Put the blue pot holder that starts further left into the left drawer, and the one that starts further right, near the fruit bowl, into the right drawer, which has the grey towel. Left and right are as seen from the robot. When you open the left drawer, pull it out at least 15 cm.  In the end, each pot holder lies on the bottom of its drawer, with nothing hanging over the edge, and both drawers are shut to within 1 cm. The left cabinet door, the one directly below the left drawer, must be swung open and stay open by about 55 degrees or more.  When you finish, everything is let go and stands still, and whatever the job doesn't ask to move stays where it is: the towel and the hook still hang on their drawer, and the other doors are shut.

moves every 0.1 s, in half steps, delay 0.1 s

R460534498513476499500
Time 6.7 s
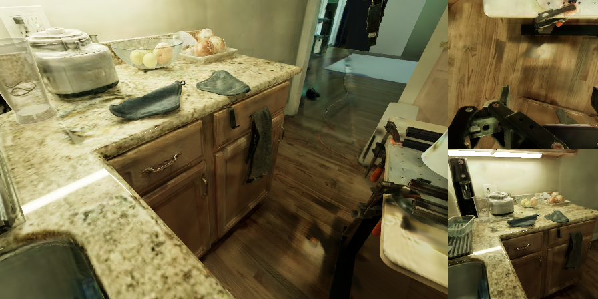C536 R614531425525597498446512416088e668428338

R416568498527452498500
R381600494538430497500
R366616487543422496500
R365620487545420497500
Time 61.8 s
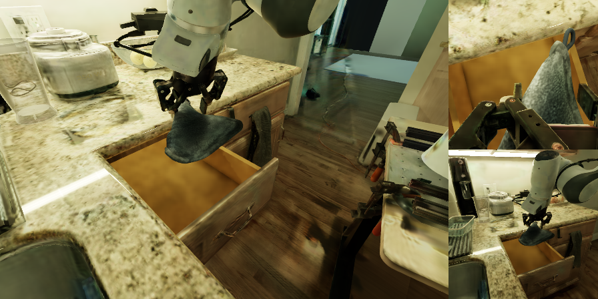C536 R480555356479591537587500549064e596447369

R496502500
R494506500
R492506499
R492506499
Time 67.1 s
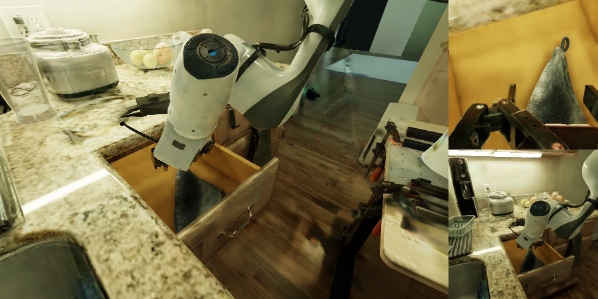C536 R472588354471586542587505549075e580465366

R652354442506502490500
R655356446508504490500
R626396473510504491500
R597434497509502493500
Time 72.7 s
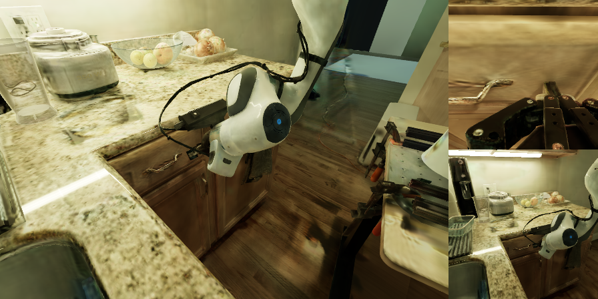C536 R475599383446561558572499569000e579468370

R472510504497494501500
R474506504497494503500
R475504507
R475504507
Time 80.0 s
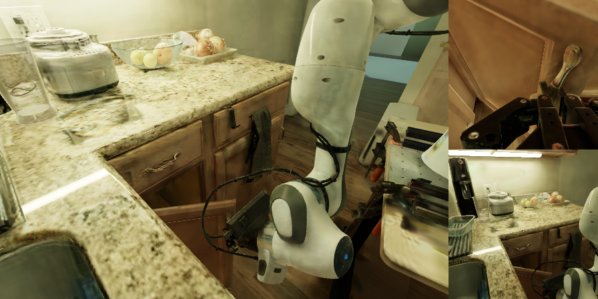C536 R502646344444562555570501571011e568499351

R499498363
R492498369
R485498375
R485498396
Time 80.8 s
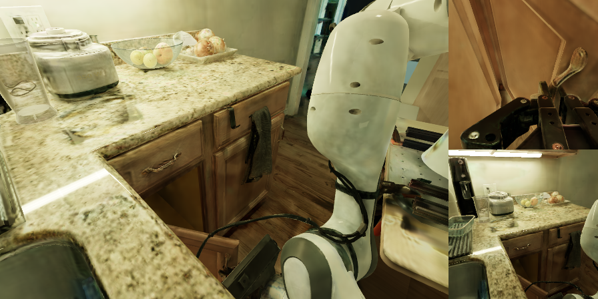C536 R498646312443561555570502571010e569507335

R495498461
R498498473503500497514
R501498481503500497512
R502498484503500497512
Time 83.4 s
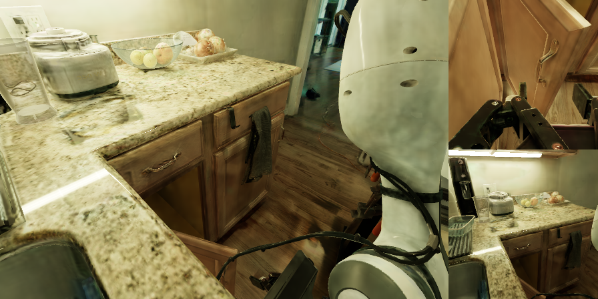C536 R511630298446563556571498571059e571495332

R572382545500498506524
R549416538500498506514
R529452529
R519474521
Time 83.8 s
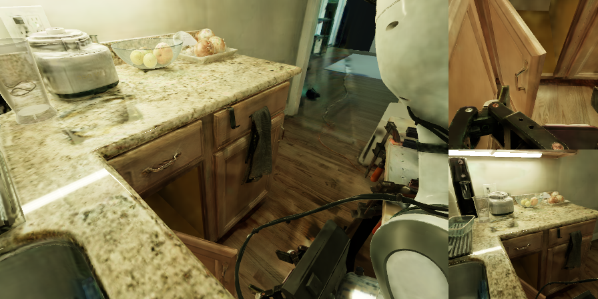C536 R519616302445562556570498571088e574480335

R514486514
R511488511
R505486509
R502488505
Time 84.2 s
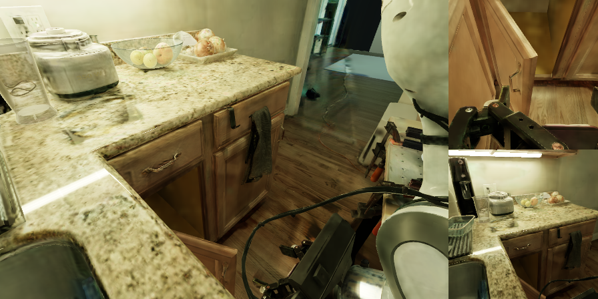C536 R521614303444561556570499571088e574477335

R499492502
hold
R499504497
R499506497
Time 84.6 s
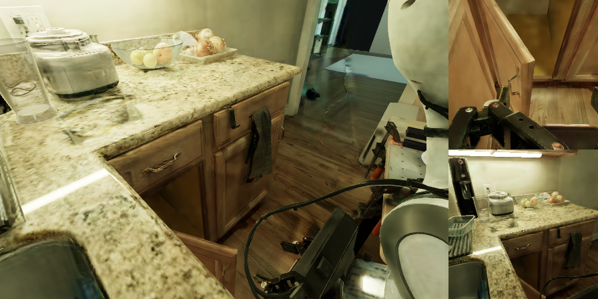C536 R521612304444561556570500571088e575475336

R499506497
R499504497
R500502496
R500502496
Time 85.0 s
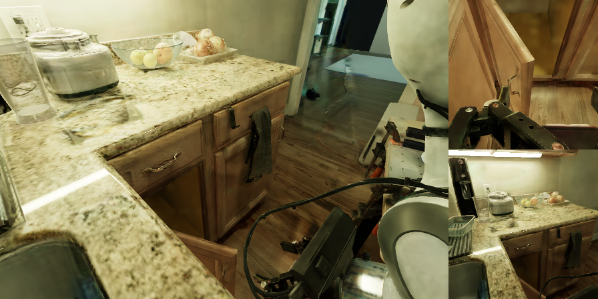C536 R521613304444562555570500571088e575475336

R500502496
R499502497
hold
hold
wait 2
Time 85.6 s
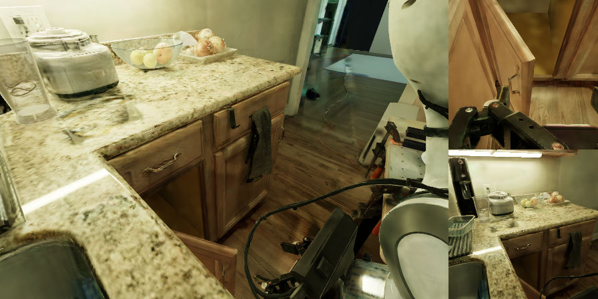C536 R522613304444562555570500571088e575475335

hold
hold
hold
hold
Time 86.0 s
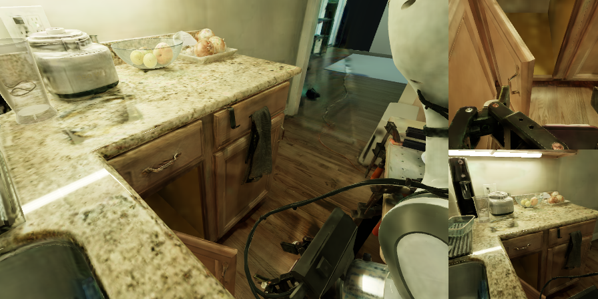C536 R522613304444562555570500571088e575475335

hold
hold
hold
hold
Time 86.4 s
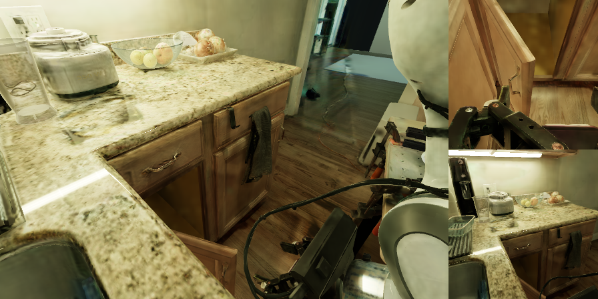C536 R521613304444562555570500571088e575475335

done
